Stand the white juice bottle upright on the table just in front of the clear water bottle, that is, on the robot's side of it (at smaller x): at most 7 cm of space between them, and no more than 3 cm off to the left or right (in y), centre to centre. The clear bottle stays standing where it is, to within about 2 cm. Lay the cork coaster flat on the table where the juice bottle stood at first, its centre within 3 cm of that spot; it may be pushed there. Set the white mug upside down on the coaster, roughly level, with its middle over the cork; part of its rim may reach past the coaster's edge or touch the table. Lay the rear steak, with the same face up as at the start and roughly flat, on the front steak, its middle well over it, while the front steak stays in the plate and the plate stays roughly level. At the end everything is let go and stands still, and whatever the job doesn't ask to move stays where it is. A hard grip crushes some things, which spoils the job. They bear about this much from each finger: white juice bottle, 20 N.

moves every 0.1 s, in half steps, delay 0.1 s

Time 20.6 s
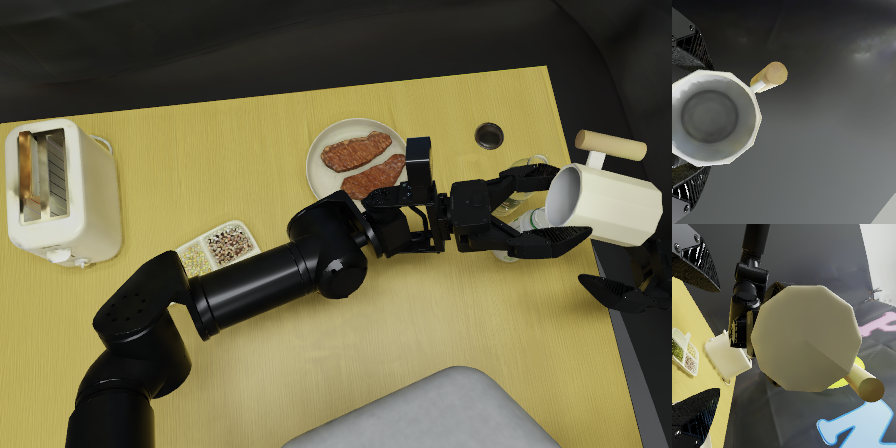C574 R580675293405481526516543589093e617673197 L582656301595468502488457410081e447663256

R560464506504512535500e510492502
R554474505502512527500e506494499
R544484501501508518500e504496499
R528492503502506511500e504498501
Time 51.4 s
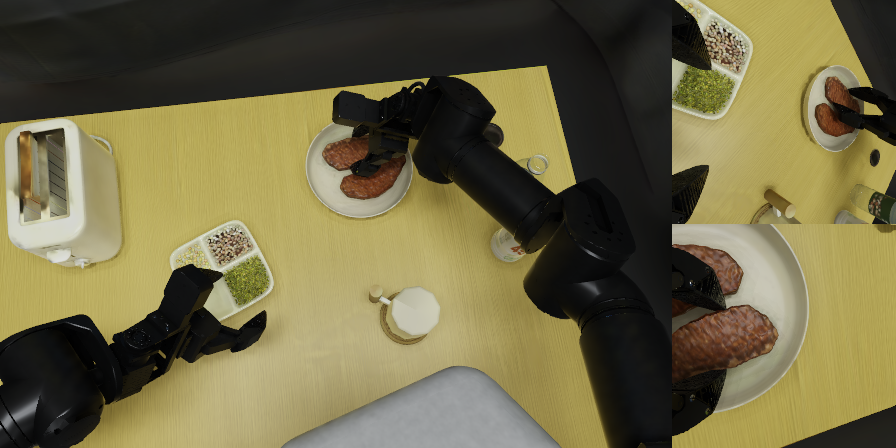C574 R510749357460591511506490599059e570654279 L466722284545575548577495436091e384630202

R493462503
R495468505
R495480505e507486507
R497490504e501488506
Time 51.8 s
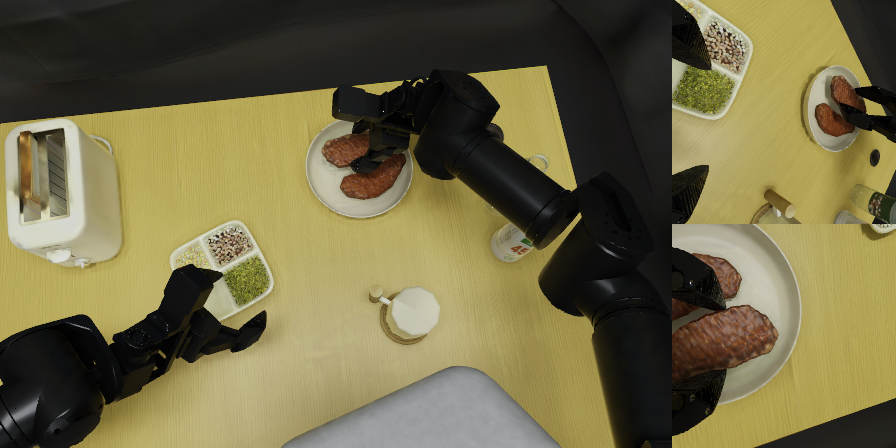C574 R509744356459591511506491599059e574653280 L466722284545575548577495436091e384630202

R501494506
R499494504
R497492506
R497492506
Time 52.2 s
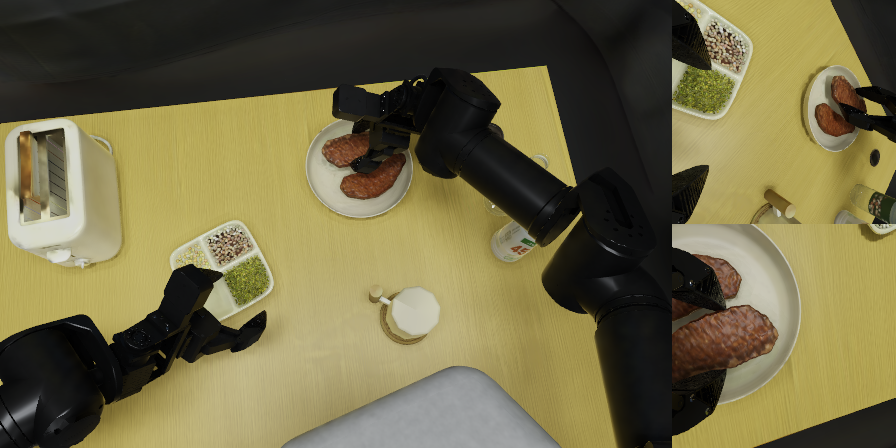C574 R509744357459591511505490599059e575652280 L466722284545575548577495436091e384630202

R497494504
hold
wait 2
R504500490
R509500483
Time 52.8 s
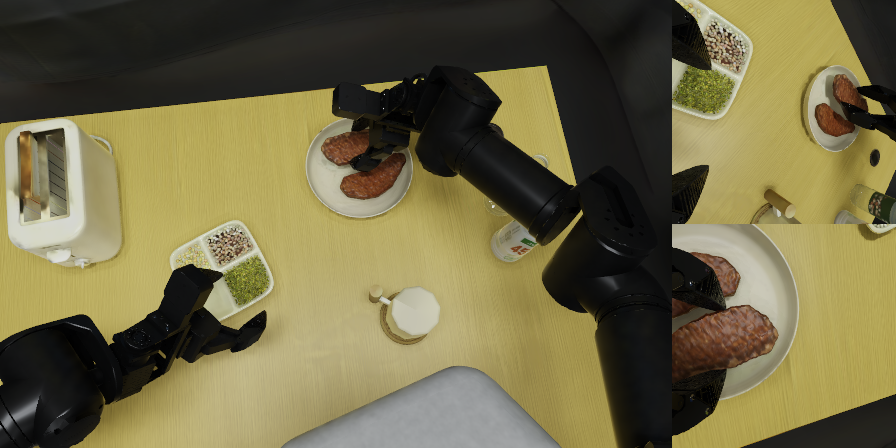C574 R509743357459590511505490599059e575652281 L466722284545575548577495436091e384630202

R514504478
R514504476
R512502474500498500490
R514502474
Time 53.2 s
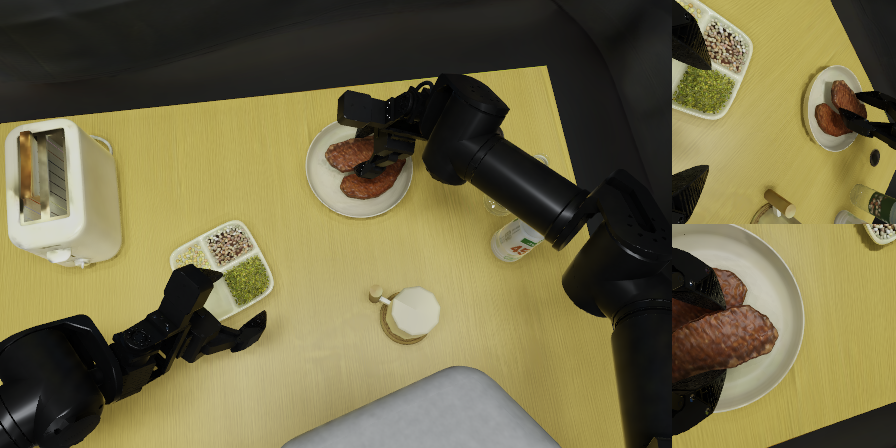C574 R511743353459590511505490599059e582653279 L466722284545575548577495436091e384630202

R514504474
R514504474498498500490
R514502474
R516502476
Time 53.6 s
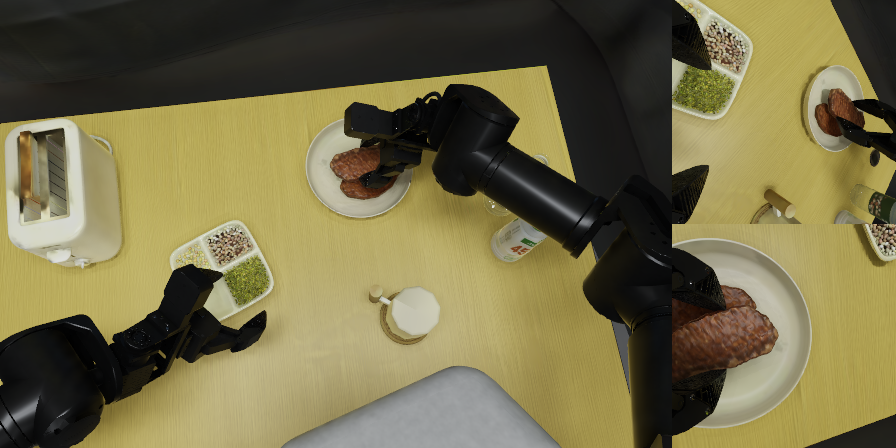C574 R514743348459590511504490599059e588653277 L466722284545575548577495436091e384630202

R516504474500498500490
R514504474
R511512482
R506516487
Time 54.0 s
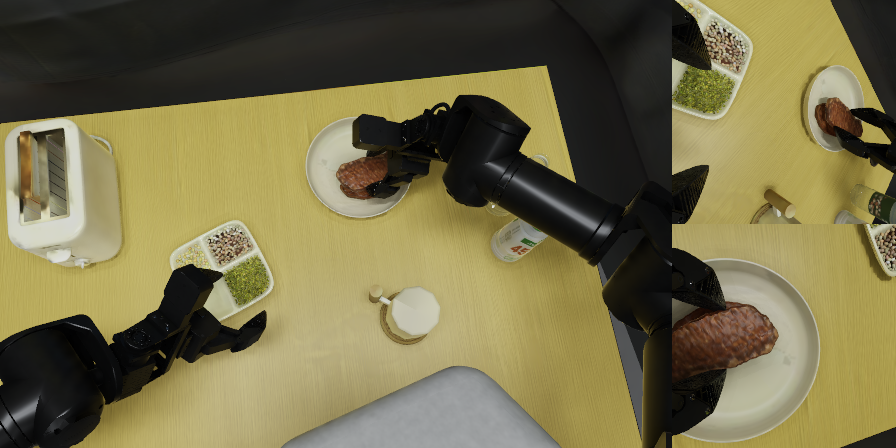C574 R517743344458590510503490599059e593654276 L466722284545575548577495436091e384630202

R503516492
R505516497
R504512501500500498514
R500506498500500498513
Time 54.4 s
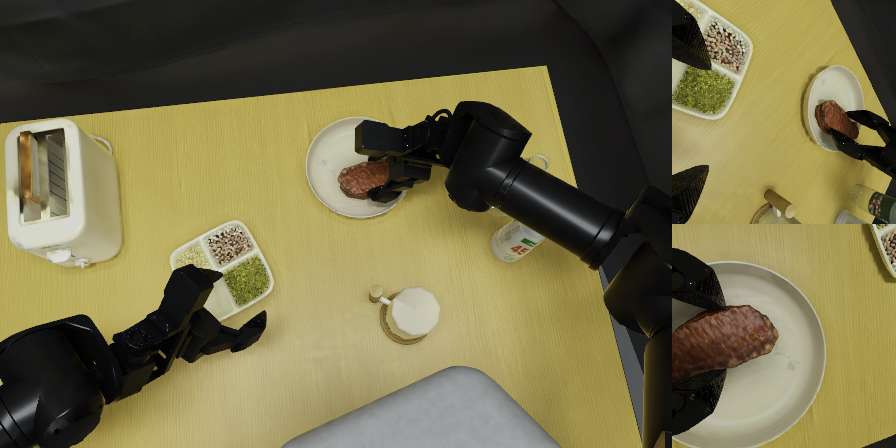C574 R518746343458590510503490599059e594655275 L466722284545575548577495436091e384630202

R498502498500500500510
hold
hold
hold
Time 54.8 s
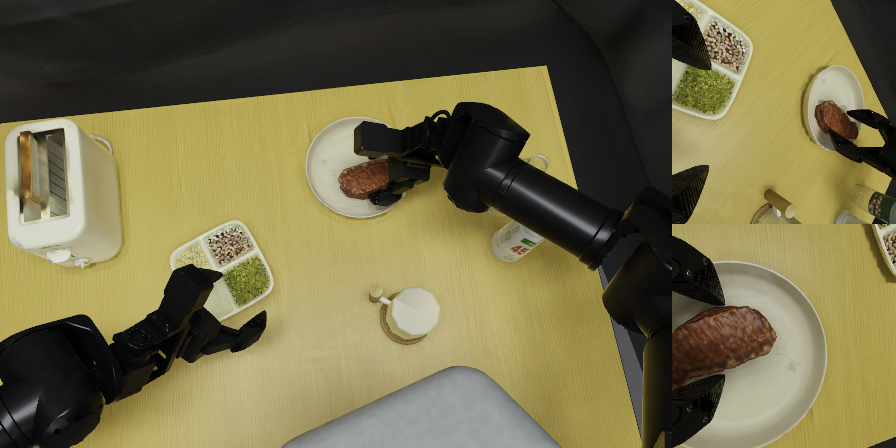C574 R517746342459590510502490599070e594655275 L466722284545575548577495436091e384630202

hold
R500490498
R500478500
R500468502
R500466502
R500478502
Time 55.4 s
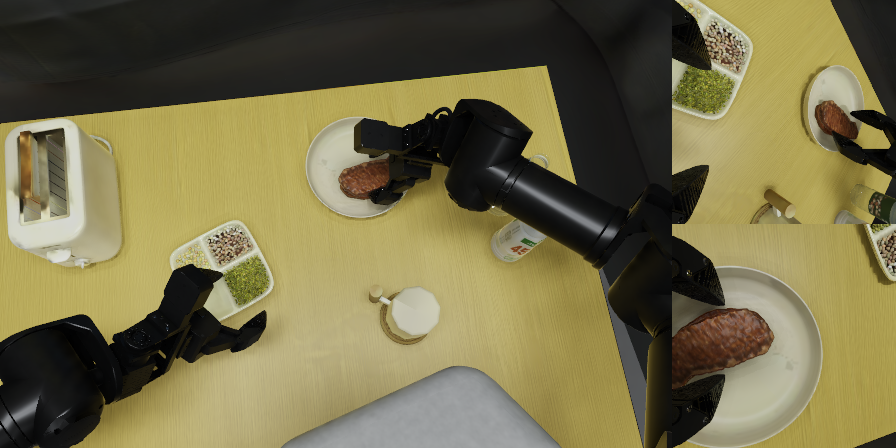C574 R517743342459591510503490599070e595654275 L466722284545575548577495436091e384630202

R500478502500498500523
R502472500500500500523
R502468502500500500518
R500468502500500500507
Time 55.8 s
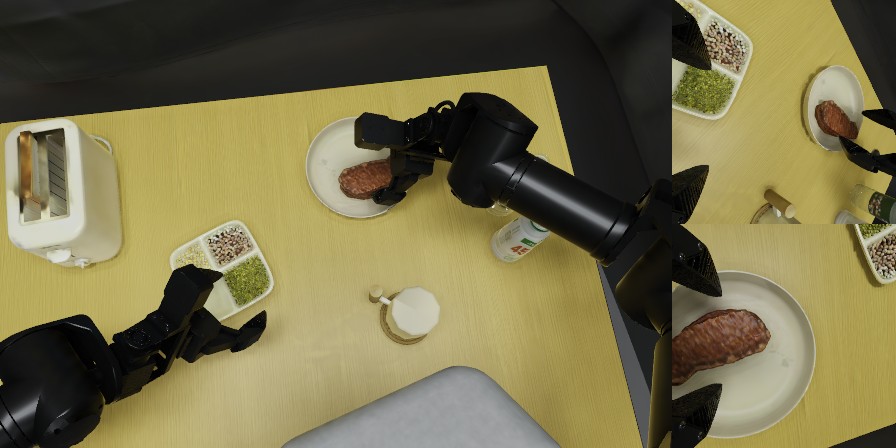C574 R517739342459591510502490599086e597652275 L466722284545575548577495436091e384630202

R500468502
R500478502
R502490502
hold
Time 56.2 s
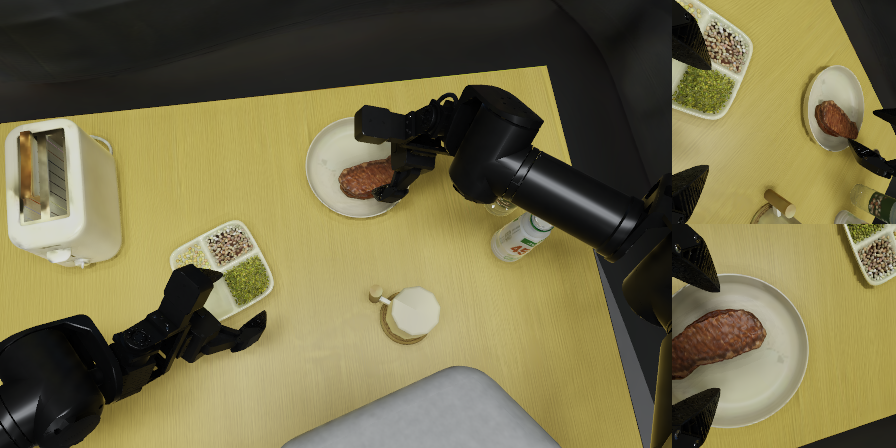C574 R517733342459591510502490599093e598650276 L466722284545575548577495436091e384630202

hold
hold
hold
hold
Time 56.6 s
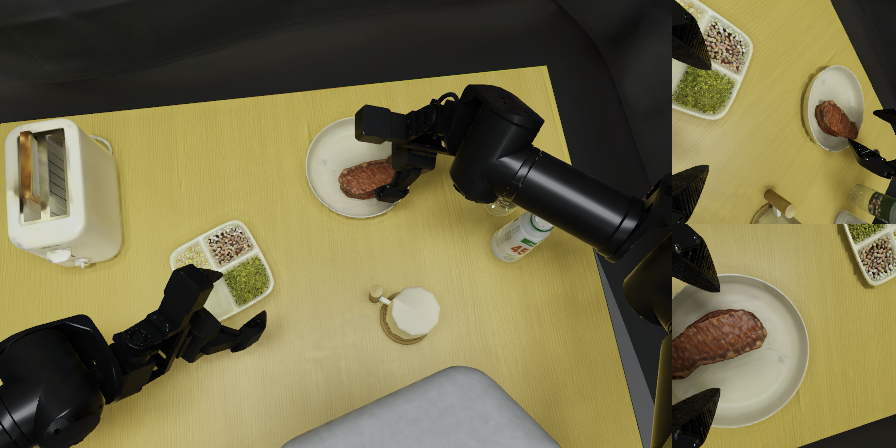C574 R517733342459591510502490599093e598650276 L466722284545575548577495436091e384630202

hold
hold
hold
hold
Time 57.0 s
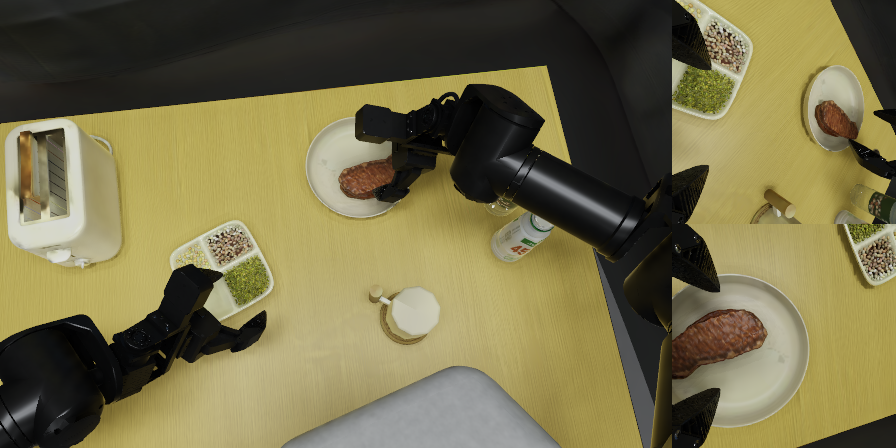C574 R517733342459591510502490599093e598650276 L466722284545575548577495436091e384630202

hold
hold
hold
hold
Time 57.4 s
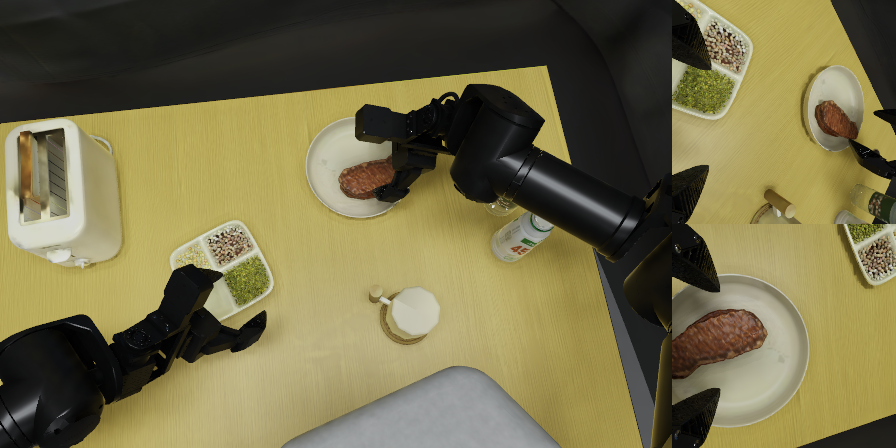C574 R517733342459591510502490599093e598650276 L466722284545575548577495436091e384630202

done
